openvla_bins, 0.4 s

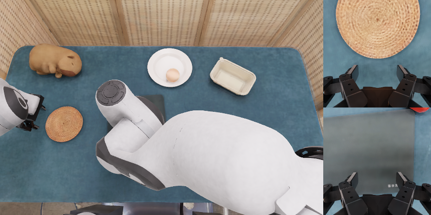R -115 82 784, 0 36 93, -1 93 -36, 70. L -504 42 879, 1 36 93, -16 92 -35, 70. Camera 876, 0 -35 -94

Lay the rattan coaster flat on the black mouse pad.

91 127 141 128 128 128 210 140 137 141 128 128 128 210
